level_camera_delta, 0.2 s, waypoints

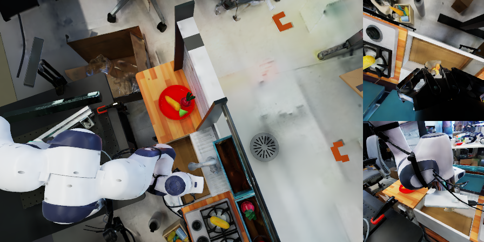R 25 1232 -76, 15 99 0, -63 9 77, 37. Camera 1388, 0 99 17, 100 0 0

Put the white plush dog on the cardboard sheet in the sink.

R510530480500498500463
